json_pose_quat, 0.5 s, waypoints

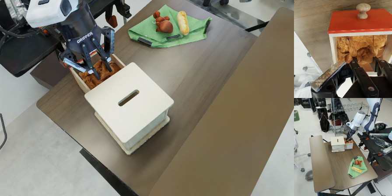R 537 -120 98, 37 -3 -93, 12 99 1, 31. Camera 820 -266 535, -30 34 -89, 74 67 1
{"arm": {"position": [0.537, -0.120, 0.098], "rotation": [0.189, 0.058, 0.980, -0.005], "gripper": 0.031}}

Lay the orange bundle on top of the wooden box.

{"arm": {"position": [0.531, -0.120, 0.112], "rotation": [0.181, 0.055, 0.982, -0.008], "gripper": 0.000}}
